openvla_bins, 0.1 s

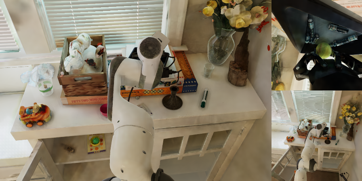R 56 -158 1047, 3 -7 100, -100 8 4, 62. Camera 1170, 0 -71 -71

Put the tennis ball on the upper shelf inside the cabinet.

127 126 112 128 128 128 65
